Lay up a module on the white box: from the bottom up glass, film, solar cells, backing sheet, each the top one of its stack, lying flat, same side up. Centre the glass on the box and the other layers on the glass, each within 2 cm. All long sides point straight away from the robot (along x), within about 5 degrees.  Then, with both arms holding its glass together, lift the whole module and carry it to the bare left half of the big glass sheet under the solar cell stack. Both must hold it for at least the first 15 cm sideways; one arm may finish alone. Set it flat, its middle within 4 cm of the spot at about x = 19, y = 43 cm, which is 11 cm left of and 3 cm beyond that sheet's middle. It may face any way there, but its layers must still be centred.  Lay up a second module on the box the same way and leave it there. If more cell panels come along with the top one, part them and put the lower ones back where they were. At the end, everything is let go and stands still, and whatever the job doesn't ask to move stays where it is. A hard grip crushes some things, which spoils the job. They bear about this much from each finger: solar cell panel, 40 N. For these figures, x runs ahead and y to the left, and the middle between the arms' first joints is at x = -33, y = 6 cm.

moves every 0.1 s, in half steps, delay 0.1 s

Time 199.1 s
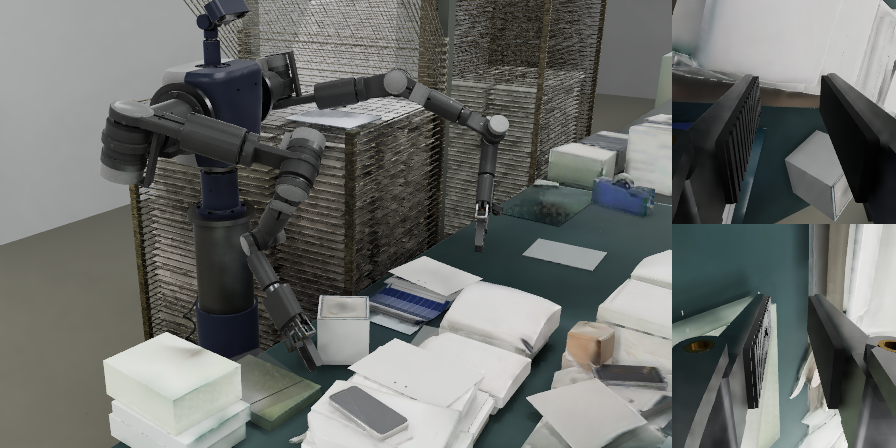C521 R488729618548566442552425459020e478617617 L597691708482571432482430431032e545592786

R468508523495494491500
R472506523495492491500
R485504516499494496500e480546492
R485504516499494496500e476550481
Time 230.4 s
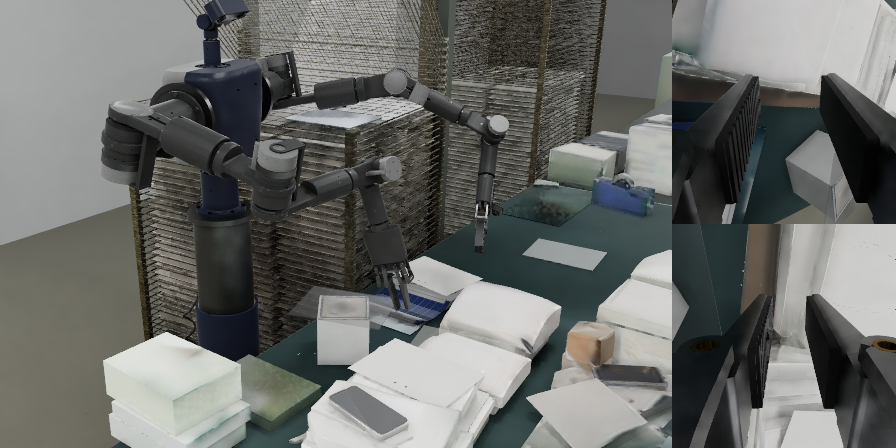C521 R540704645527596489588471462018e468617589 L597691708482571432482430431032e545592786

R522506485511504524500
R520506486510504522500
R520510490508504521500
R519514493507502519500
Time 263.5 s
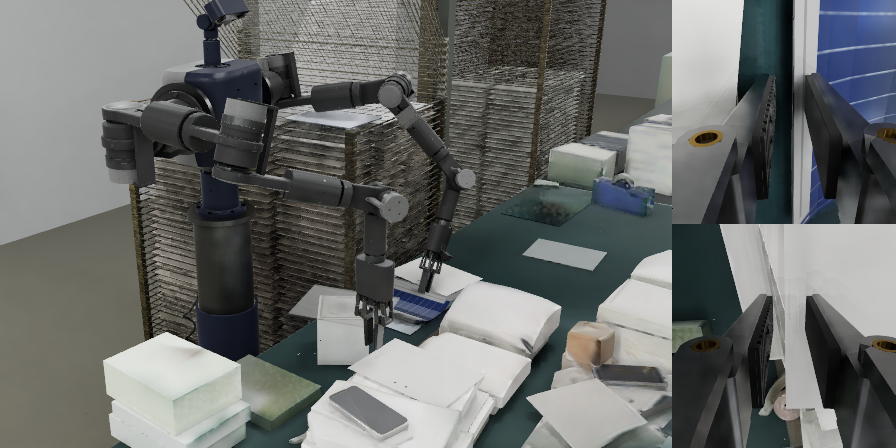C521 R520706605500600499575500434018e454593567 L564738737472589463447454429015e541597773

L500500500500500500494
L501500502500500500495
hold
hold
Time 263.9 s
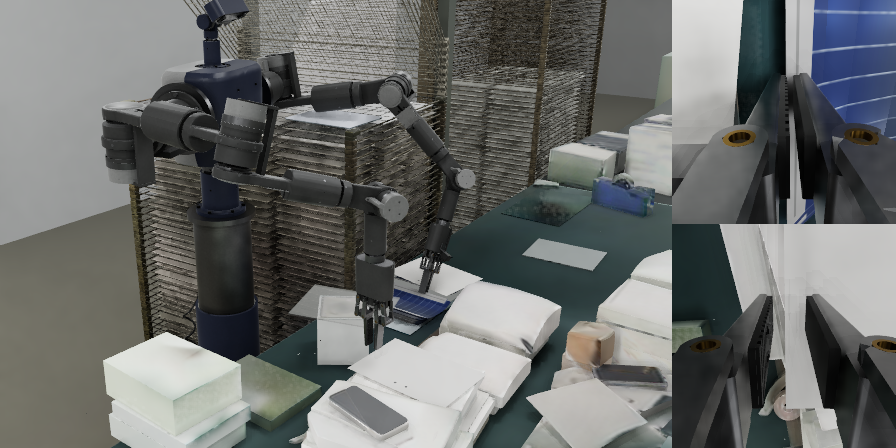C521 R520706605500600499575500434018e454593567 L564738737472589463447454429003e541597773

hold
L500500500500500500505
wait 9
L501498502
L503498503
L503498503
L504496505
L503498503
hold
hold
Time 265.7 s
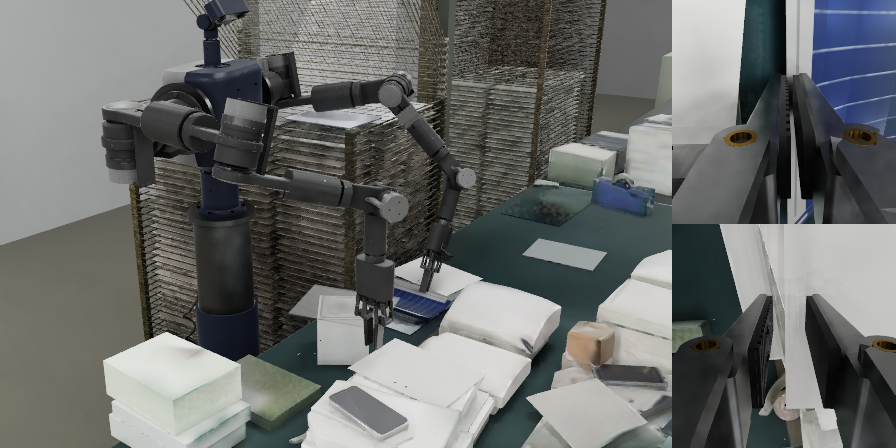C521 R520706605500600499575500434018e454593567 L565737737472589463447454429003e541597774

hold
L498498501500500500514
L498500501500500500512
L500500500500500500509
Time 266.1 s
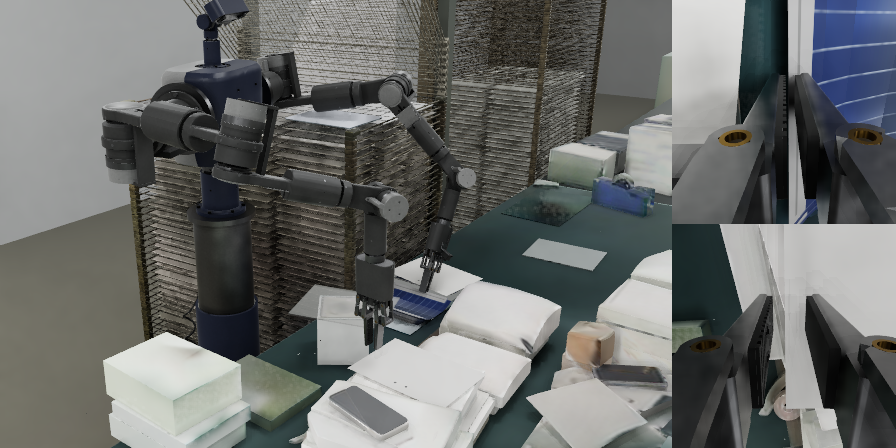C521 R520706605500600499575500434018e454593567 L565737737472589463447454429005e541597774

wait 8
L500502500
L499504498
L499504498
L497504499
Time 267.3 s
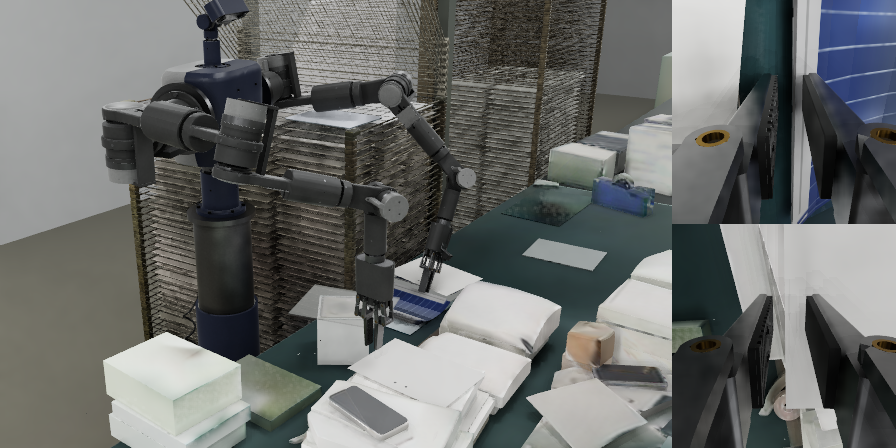C521 R520706605500600499575500434018e454593567 L565737737472589463447454429013e541597774

L497504499
L497504499
L497504499
L499502498500500500495
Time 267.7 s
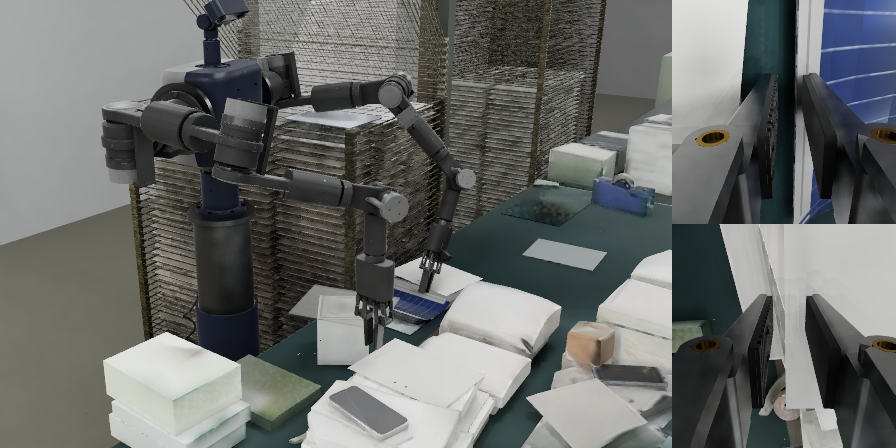C521 R520706605500600499575500434018e454593567 L565738737472589463447454429013e541598774

L499502498500500500495
L500502500500500500494
L500500500500500500495
hold
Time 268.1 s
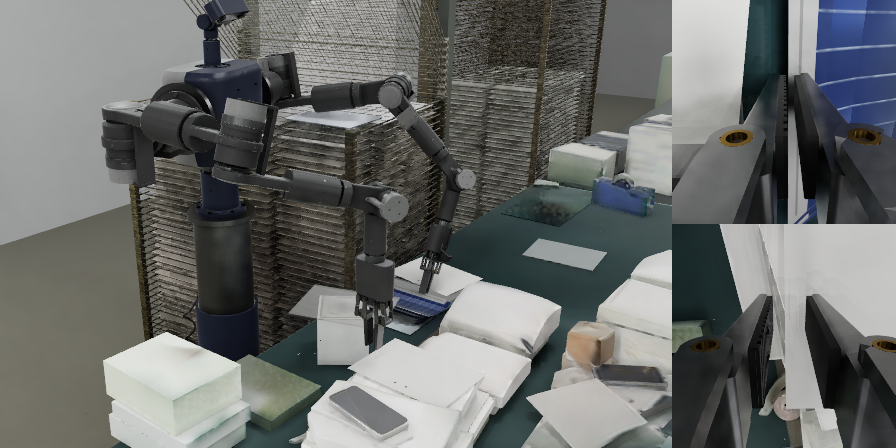C521 R520706605500600499575500434018e454593567 L565738737472589463447454429003e541598774

hold
hold
hold
L500500500500500500505
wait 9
L500500500500500500515
L500500500500500500515
L500500500500500500512
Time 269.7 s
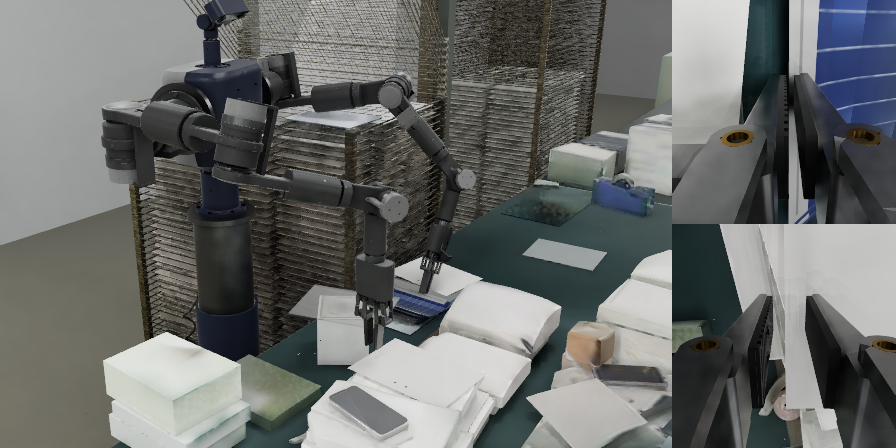C521 R520706605500600499575500434018e454593567 L565738737472589463447454429004e541598774

hold
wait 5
L500502500
L499504498
L497502499500500500495
